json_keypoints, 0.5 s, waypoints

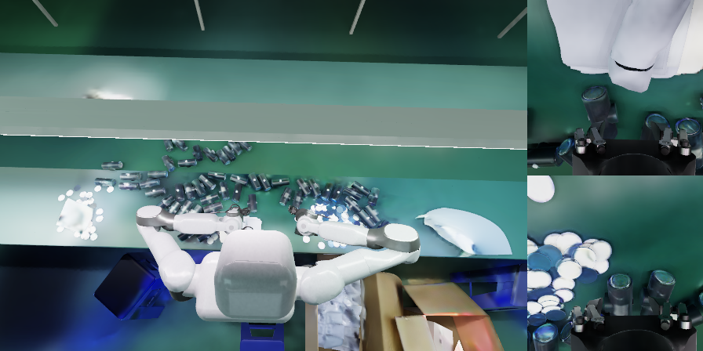R 374 -243 94, 49 0 -87, 24 96 13, 69. L 367 76 95, 47 -7 -88, 3 100 -6, 68. Camera 39 -47 1330, 40 0 -92, 3 -100 1
{"right": {"points": [315.4, -242.9, 199.3, 363.2, -285.5, 88.5, 384.4, -199.9, 100.5]}, "left": {"points": [310.3, 84.3, 200.7, 368.5, 119.6, 92.6, 365.5, 31.9, 98.1]}}

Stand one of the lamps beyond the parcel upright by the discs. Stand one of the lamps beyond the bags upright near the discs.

{"right": {"points": [332.6, -246.9, 168.2, 380.7, -289.1, 57.5, 401.7, -204.2, 69.4]}, "left": {"points": [295.3, 28.5, 189.9, 346.9, 70.1, 80.6, 355.4, -17.2, 86.8]}}
